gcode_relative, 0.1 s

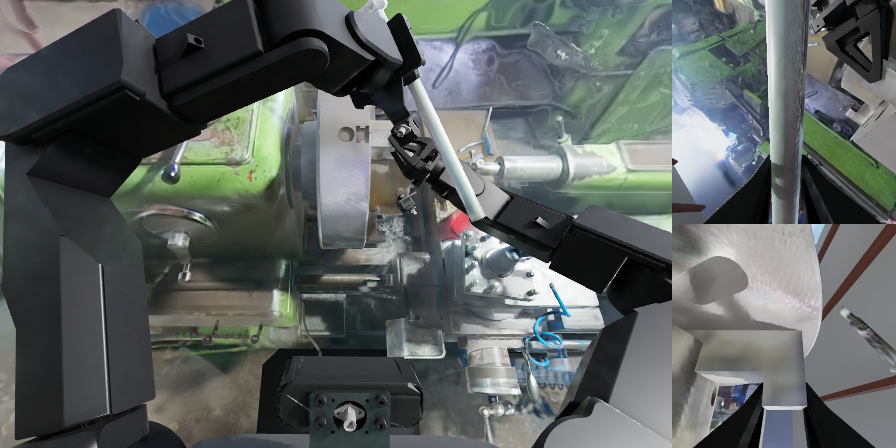R 524 -99 13, 55 82 15, -26 0 97, 26. L 502 -90 197, 52 -59 -62, -5 71 -71, 20. Camera 111 7 547, 41 1 -91, 1 -100 0

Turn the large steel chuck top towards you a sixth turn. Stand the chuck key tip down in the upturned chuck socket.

T1 G91 G1 X-0.2 Y0.3 Z-0.6 A-0.1 B0.2 C0.0 S0.0
T2 G91 G1 X-0.9 Y-2.4 Z-1.9 A-0.3 B0.2 C-0.1 S0.0
